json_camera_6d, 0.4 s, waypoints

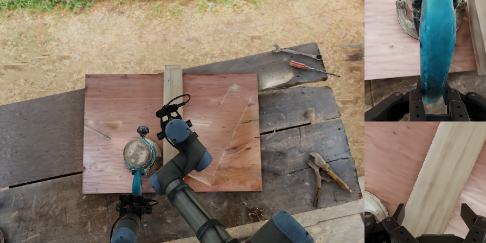R -37 34 1399, -7 1 100, 92 -39 7, 88. L -180 309 1344, 2 -24 97, 100 7 0, 31. Camera 1457, 0 -17 -98
{"right": {"position": [-0.037, 0.034, 1.399], "rotation": [-0.390, -0.921, -0.020, 0.918, -0.391, 0.072], "gripper": 0.088}, "left": {"position": [-0.180, 0.309, 1.344], "rotation": [0.069, -0.968, -0.239, 0.997, 0.072, -0.001], "gripper": 0.031}}

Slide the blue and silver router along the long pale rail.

{"right": {"position": [-0.037, 0.035, 1.398], "rotation": [-0.619, -0.765, -0.179, 0.758, -0.641, 0.119], "gripper": 0.088}, "left": {"position": [-0.177, 0.317, 1.343], "rotation": [0.052, -0.970, -0.238, 0.999, 0.053, 0.002], "gripper": 0.020}}
